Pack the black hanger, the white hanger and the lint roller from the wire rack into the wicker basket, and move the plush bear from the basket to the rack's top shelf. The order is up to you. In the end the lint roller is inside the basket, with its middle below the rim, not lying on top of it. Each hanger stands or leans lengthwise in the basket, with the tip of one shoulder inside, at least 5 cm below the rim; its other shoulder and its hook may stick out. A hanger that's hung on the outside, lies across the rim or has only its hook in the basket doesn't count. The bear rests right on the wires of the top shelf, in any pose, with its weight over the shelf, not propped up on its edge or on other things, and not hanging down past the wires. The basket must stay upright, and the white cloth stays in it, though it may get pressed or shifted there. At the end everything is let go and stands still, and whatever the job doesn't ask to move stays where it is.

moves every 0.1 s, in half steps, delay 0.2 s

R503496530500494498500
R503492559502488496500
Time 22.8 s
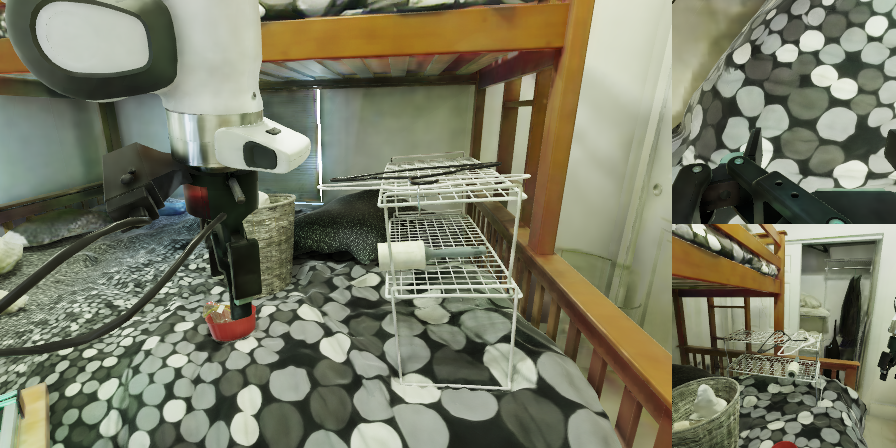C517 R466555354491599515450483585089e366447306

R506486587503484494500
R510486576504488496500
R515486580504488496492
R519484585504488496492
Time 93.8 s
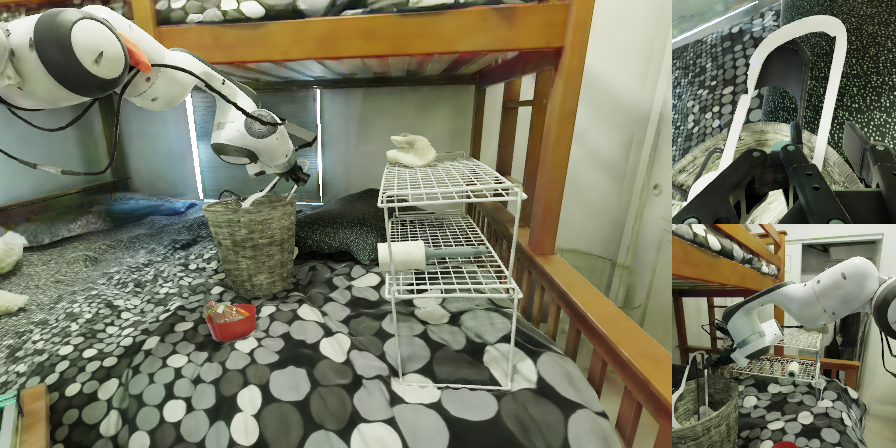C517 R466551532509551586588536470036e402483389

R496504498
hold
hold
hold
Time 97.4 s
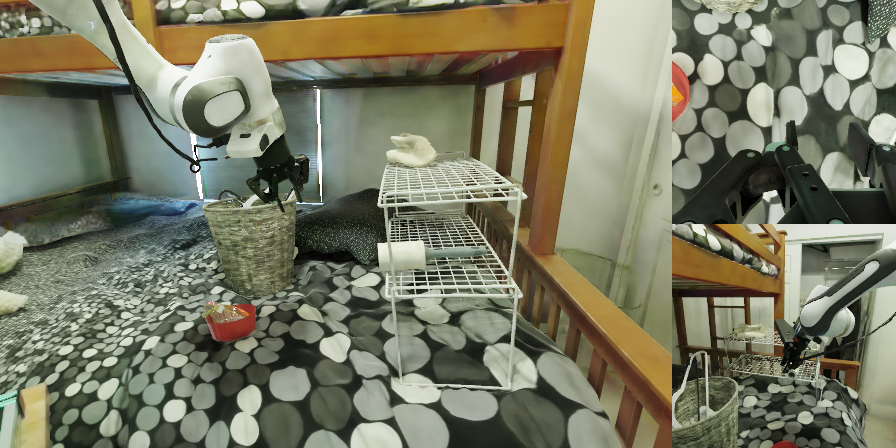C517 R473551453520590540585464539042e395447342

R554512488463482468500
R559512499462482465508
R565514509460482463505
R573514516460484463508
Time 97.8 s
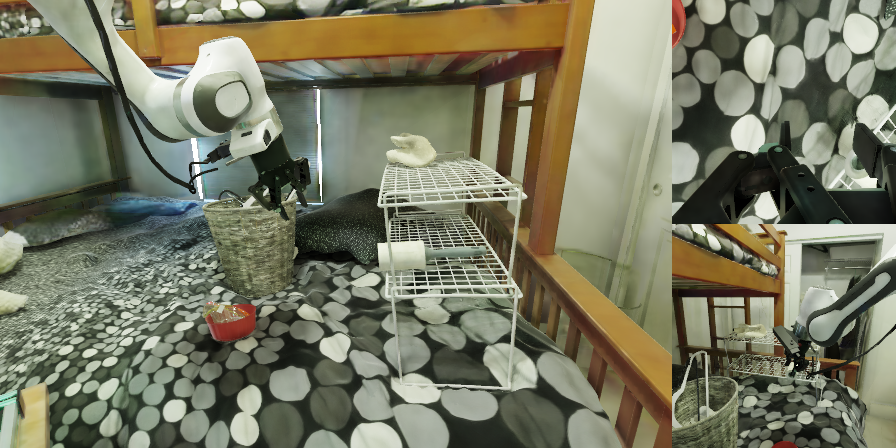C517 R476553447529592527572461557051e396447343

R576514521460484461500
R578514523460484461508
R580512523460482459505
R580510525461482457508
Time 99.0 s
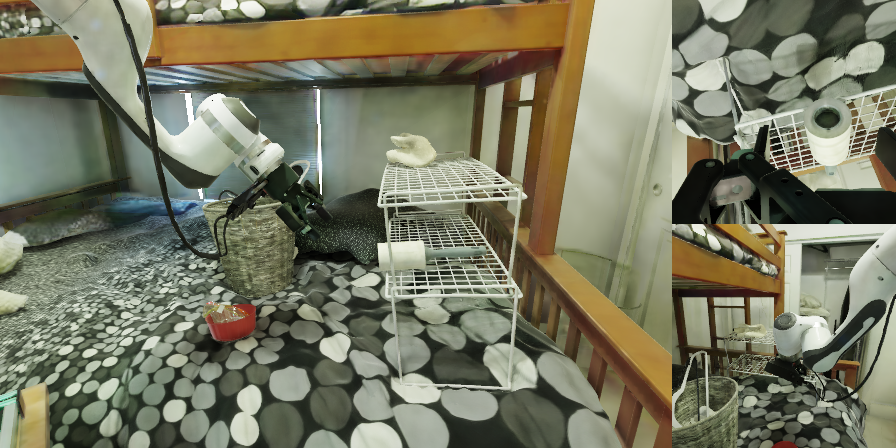C517 R494564445567574495527482595079e397456362

R559492531478488467505
R553488530481490470505
R551486532483490470500
R549486530485490470500
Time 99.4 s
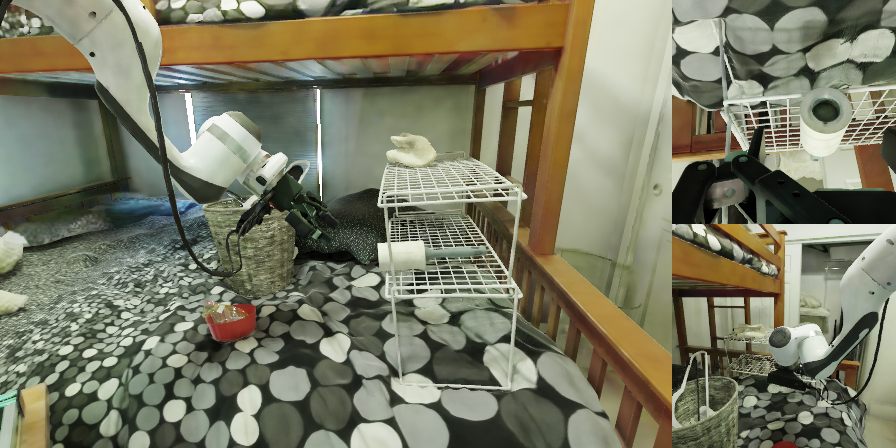C517 R499567444575565491518493598087e397459368

R549486530485490470500
R543484531491494475500
R537482530494496479500
R533478532498498482500
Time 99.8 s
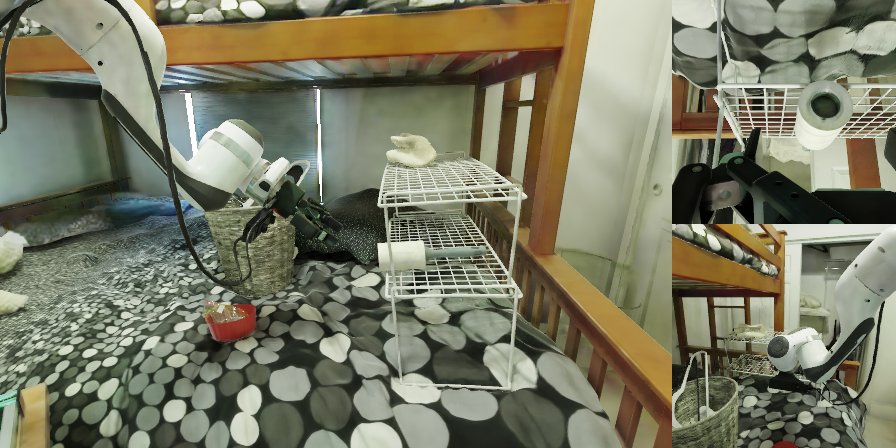C517 R502568444580559490512500599088e397462371

R529476531500498484500
R529476529500498484500
R527478529500498484500
R523482525500498486500
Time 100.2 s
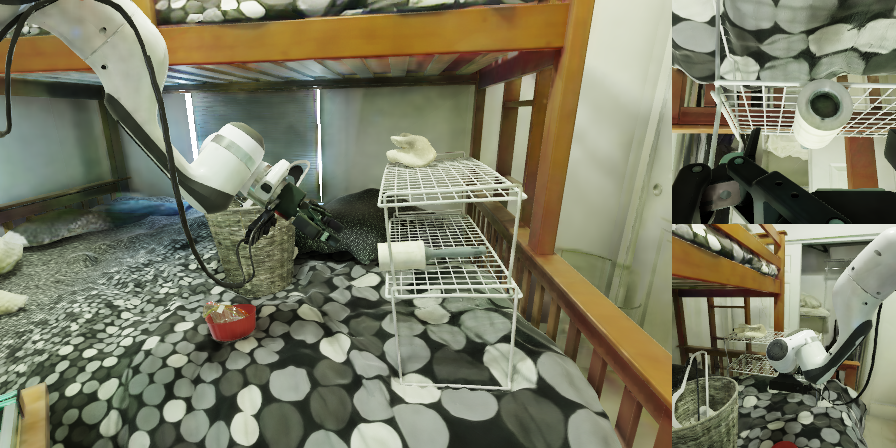C517 R503568445581557490512501599088e397463372

R516490520501500490500
R509496511
R504500504
hold
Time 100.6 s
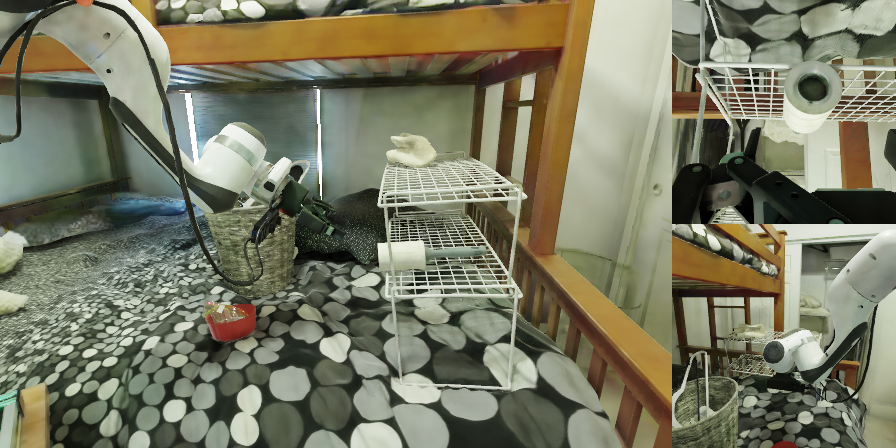C517 R506565448585552490511501599088e396465375

R498498496
R499498494
R496498496
R496498496
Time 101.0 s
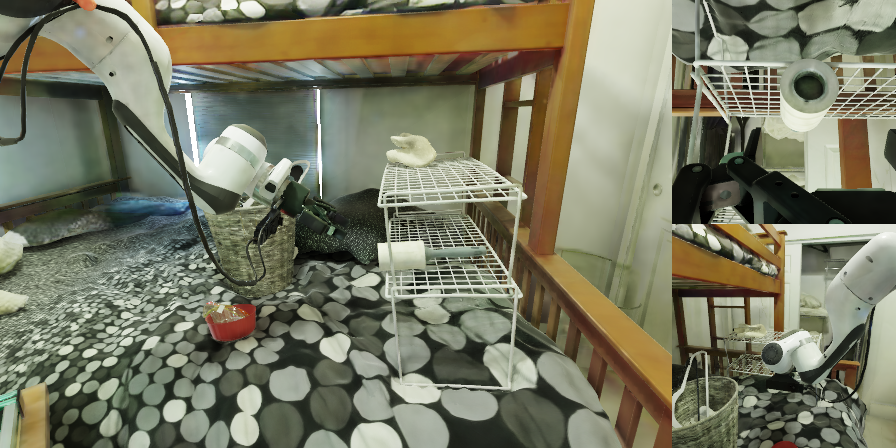C517 R507566449585551490511500599088e396465376

R496500498
R496500498
R496500498
R496500498
R496500496
R496500496
R496500496
R496502496
R496502496
R496502498
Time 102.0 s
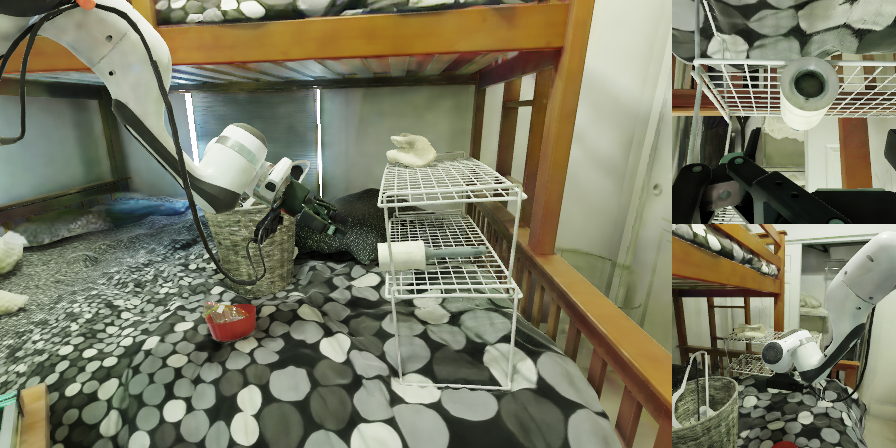C517 R507565449585551490511500599088e396465375

hold
hold
hold
hold
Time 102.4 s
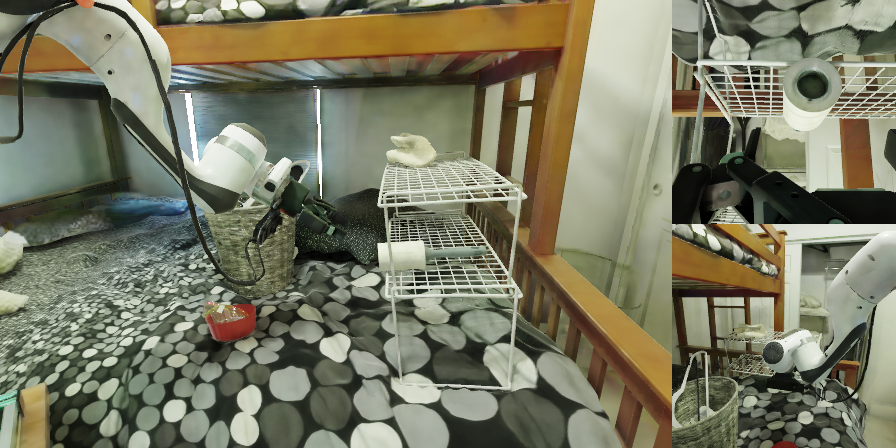C517 R506565448585552490511500599088e396465375

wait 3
R528516499
R555530498
R579544499500498500500
R568542506
R573546514
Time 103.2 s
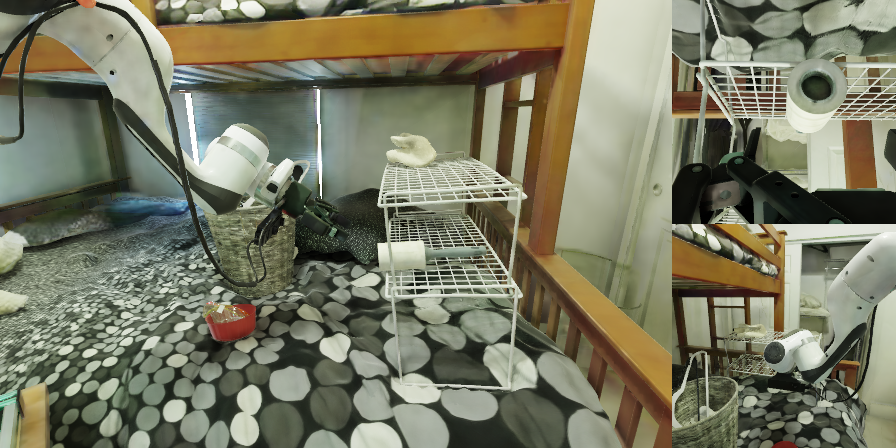C517 R509566446585552490512500599088e397465375

R570544522500496496500
R570542526500496496500
R558536525500496496500
R554532524500496496500
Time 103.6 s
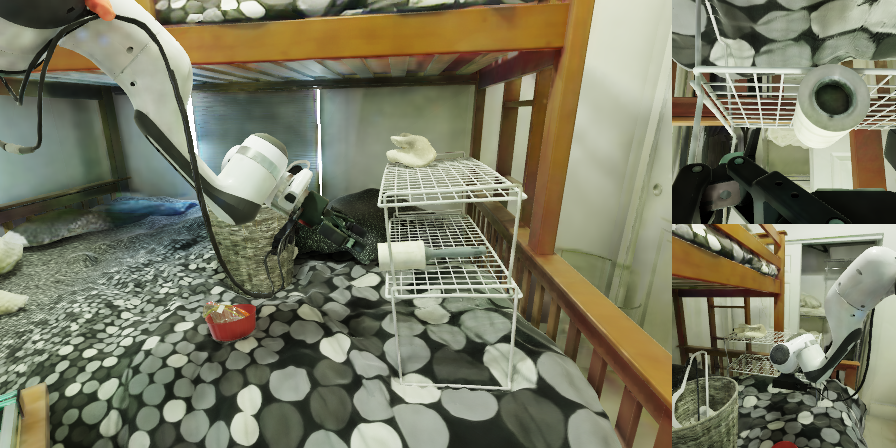C517 R517572444584553490512500599088e402469378

R548528523
R543526525
R541524525
R538522522
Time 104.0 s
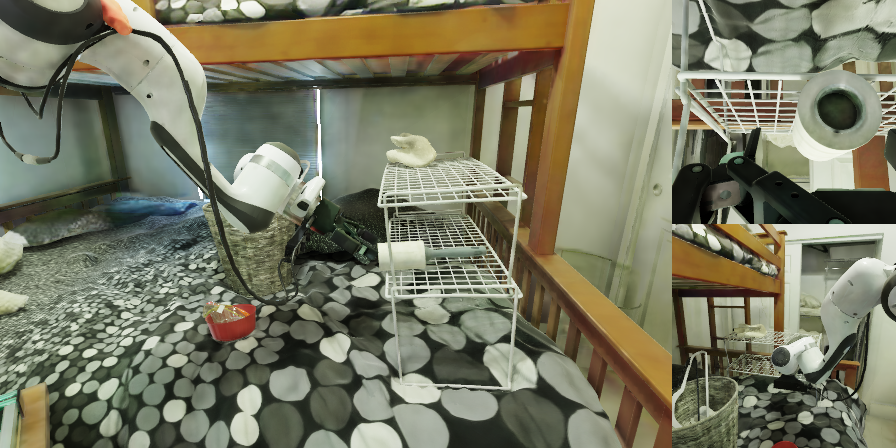C517 R523575444584553490512501599088e405473381

R534522522
R532522522
R532522522
R530520521
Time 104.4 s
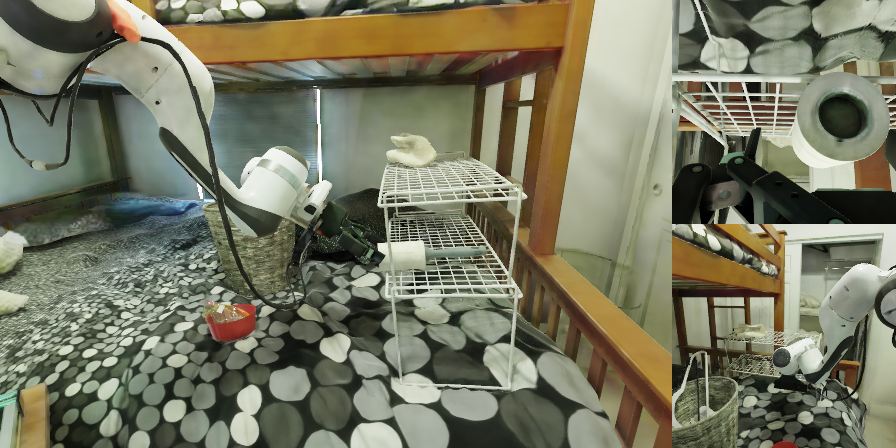C517 R527577444585552490512500599088e407476382

R526518523
R520516522
R516514522
R514512522
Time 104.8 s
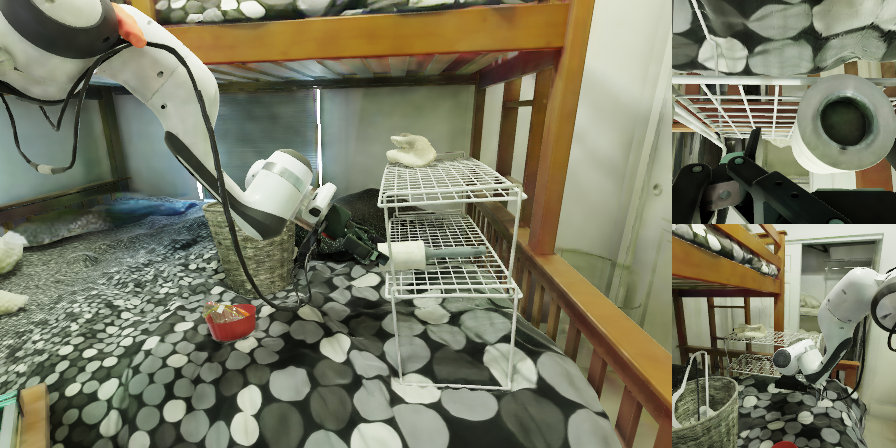C517 R529578444585552490512500599088e408477383

R514512522
R514512522
R512512517
R509510511
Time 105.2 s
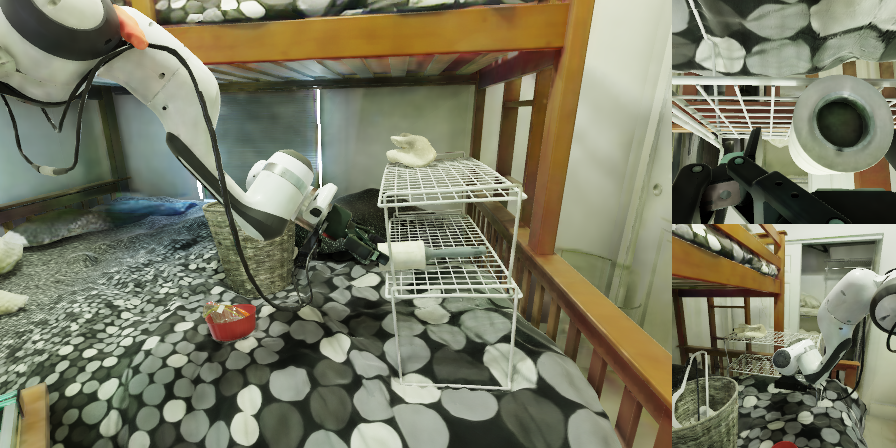C517 R529578445585552490511500599088e408478383

R505504507
R504500502
hold
R498496496
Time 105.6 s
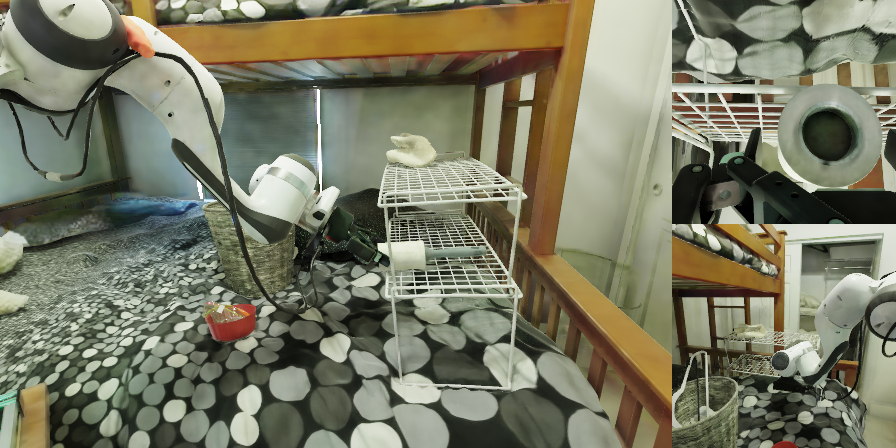C517 R531580447585551491510501600088e409481385

R496498496
R496498496
R496498496
R496498498
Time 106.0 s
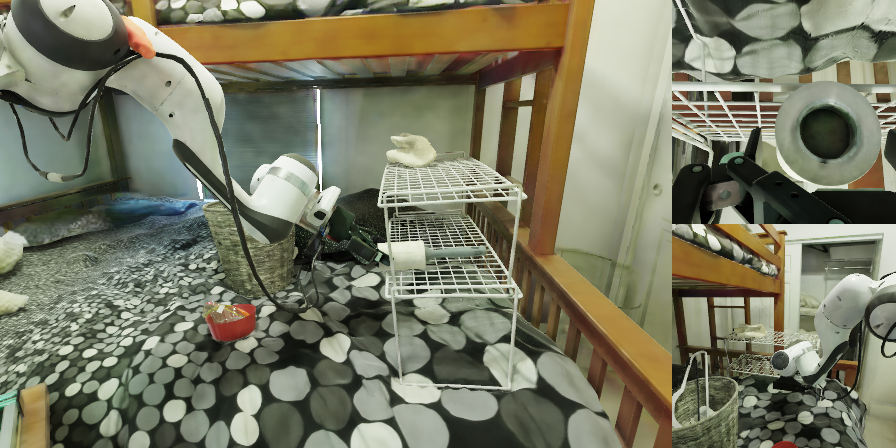C517 R531580447585551491510500599088e409481385

R494500497
R494500497
R494500497
R494500497
R496500496
R496500496
R496500496
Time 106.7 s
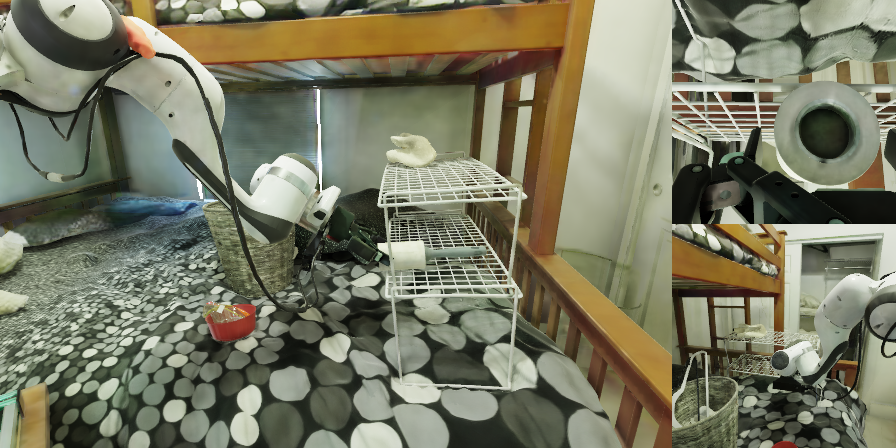C517 R531580447585551491510500599088e409481385

R496500496
R498498496
hold
hold
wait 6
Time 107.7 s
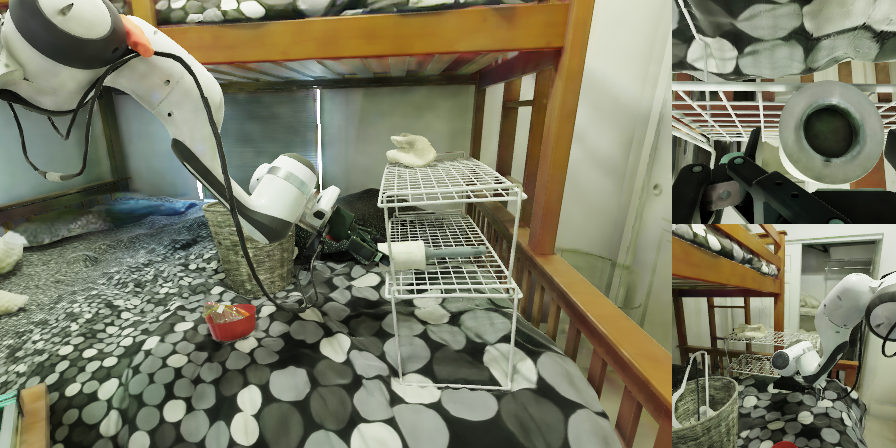C517 R531580446585551491510500599088e409480385

hold
R500502502500500500460
R500502502500500500460
R500500502500500500460
R500500502500500500460
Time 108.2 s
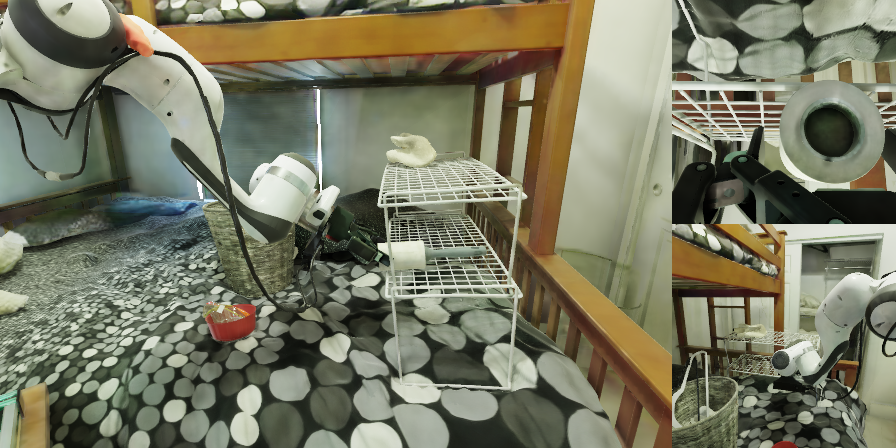C517 R531580446585552491510500599080e409480385

R500500502500500500460
R500502500500500500460
R500502500500500500460
R500500500500500500460
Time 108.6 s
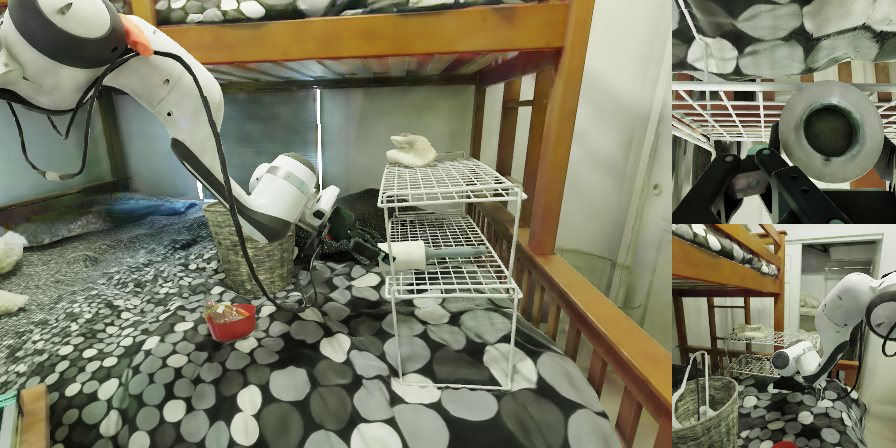C517 R531580446585552491510500599063e409480385

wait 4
R475474503499500492490
R453446507498500484490
R426438510501502488490
R413436508505506494490
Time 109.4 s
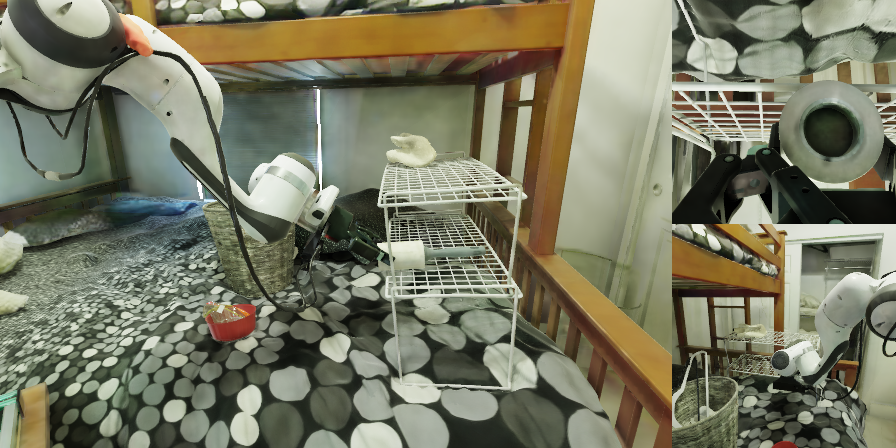C517 R529579447585551491510500599063e407479384

R407444504508508501490
R432458492508510503490
R431464490509510505490
R426468492509512507490
